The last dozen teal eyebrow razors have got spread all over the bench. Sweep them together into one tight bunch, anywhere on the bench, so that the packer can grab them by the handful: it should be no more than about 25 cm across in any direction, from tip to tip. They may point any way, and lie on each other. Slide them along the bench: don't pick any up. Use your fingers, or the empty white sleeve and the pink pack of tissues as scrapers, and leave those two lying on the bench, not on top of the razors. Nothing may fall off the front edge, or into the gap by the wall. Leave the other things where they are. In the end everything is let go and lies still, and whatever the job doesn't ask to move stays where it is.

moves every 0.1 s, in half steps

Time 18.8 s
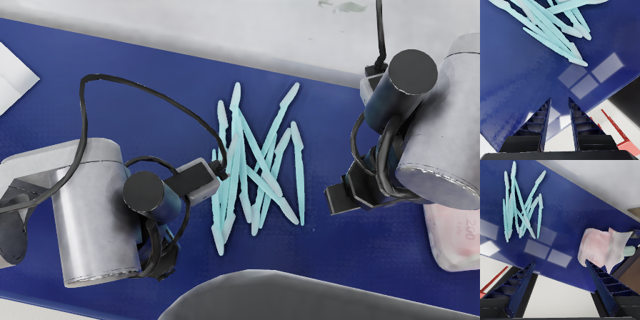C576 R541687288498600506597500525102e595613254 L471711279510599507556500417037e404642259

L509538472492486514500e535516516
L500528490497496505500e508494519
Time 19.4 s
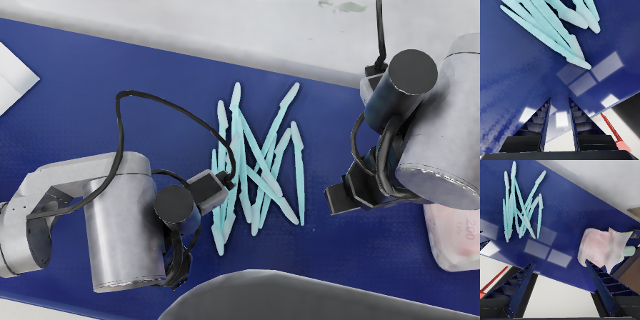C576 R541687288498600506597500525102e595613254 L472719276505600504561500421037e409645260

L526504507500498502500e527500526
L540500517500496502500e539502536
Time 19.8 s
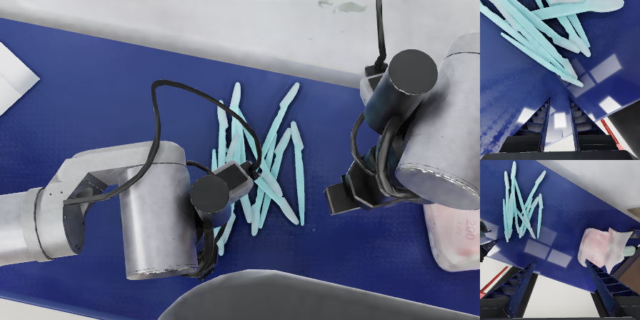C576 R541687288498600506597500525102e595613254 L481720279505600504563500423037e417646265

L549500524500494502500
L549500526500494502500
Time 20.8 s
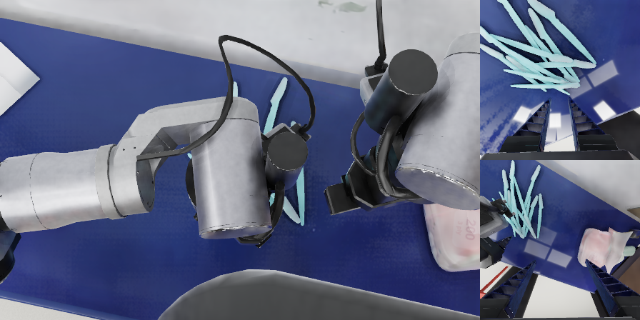C576 R541687288498600506597500525102e595613254 L495713287505600505569500427037e430643275

L431434533513500483500e386446513
L417434548519500482540
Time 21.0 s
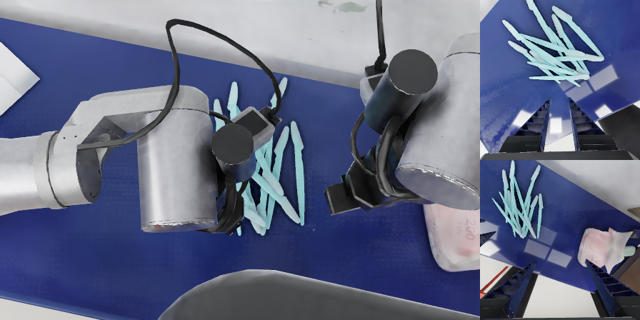C576 R541687288498600506597500525102e595613254 L487706292511599510569500428043e418637276

L422434539517500481540
L420436539517500483540
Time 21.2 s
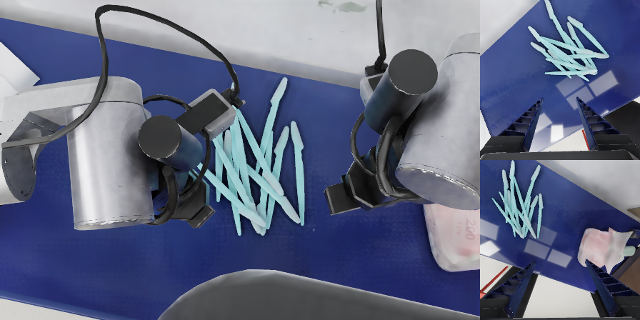C576 R541687288498600506597500525102e595613254 L478699296518597517569500428076e405631273

L420436541517500483534
L418436541517500483522
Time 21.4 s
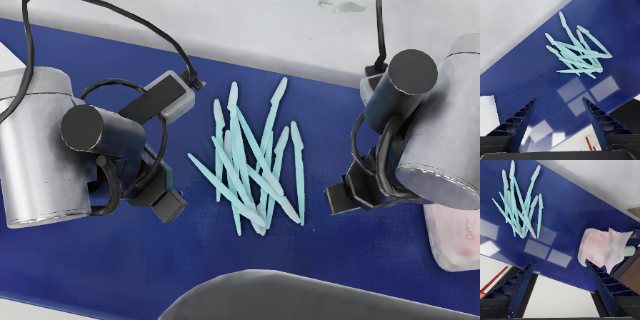C576 R541687288498600506597500525102e595613254 L470692301524594523569500427099e393622268

L417436544517498483508
L451464523510500490500
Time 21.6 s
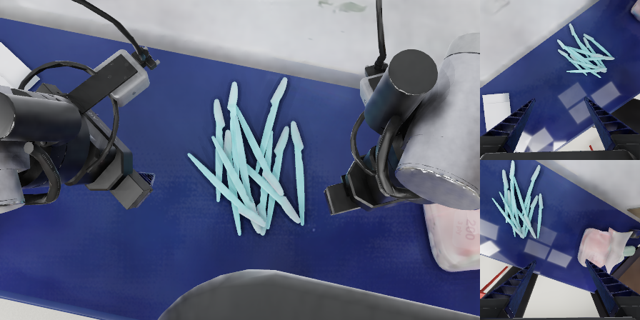C576 R541687288498600506597500525102e595613254 L464687304529592527569499427103e385613262

L483490505
hold
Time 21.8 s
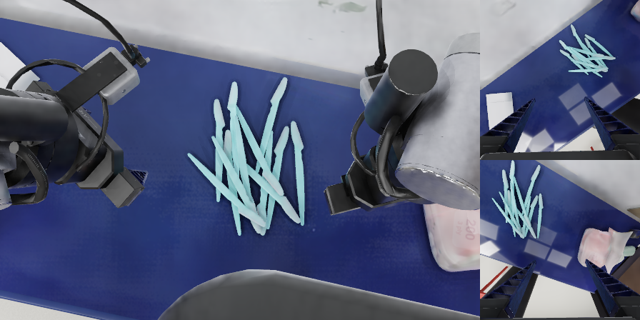C576 R541687288498600506597500525102e595613254 L462686305530591528569500427103e384611261

hold
hold
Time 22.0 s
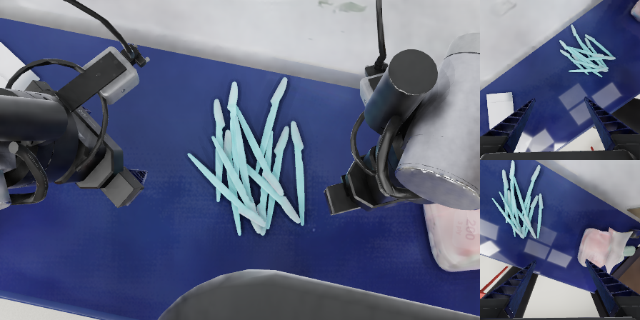C576 R541687288498600506597500525102e595613254 L462686305530591528569500427103e384611261

hold
hold
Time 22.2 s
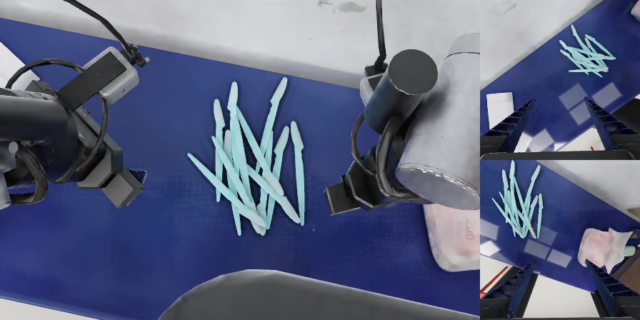C576 R541687288498600506597500525102e595613254 L462686305530591528569500427103e384610261

hold
hold
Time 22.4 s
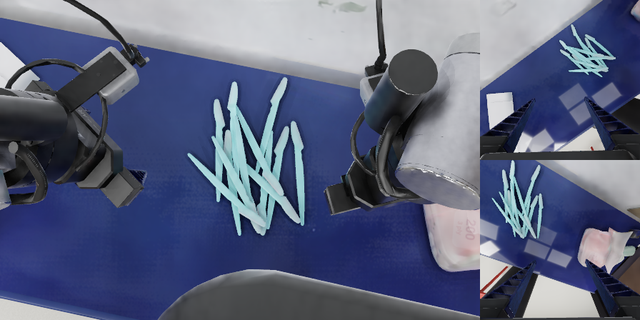C576 R541687288498600506597500525102e595613254 L462686305530591528569500427103e384610261

hold
hold
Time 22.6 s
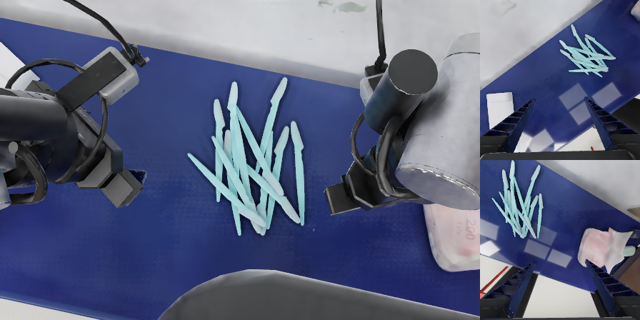C576 R541687288498600506597500525102e595613254 L462686305530591528569500427103e384610261

hold
hold
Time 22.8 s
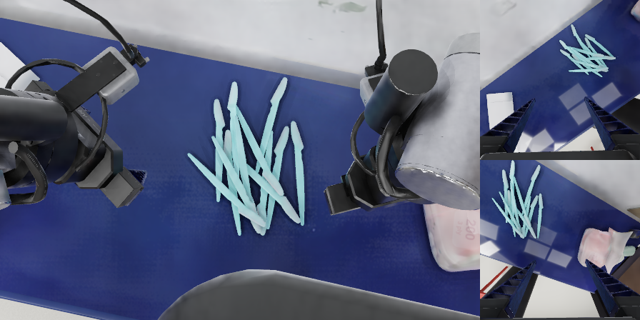C576 R541687288498600506597500525102e595613254 L462686305530591528569500427103e384610261

hold
hold
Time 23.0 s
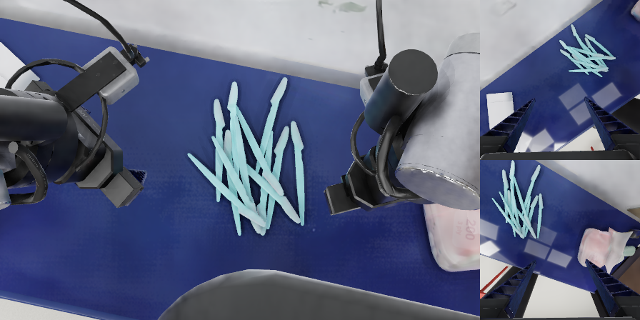C576 R541687288498600506597500525102e595613254 L462686305530591528569500427103e384610261

done
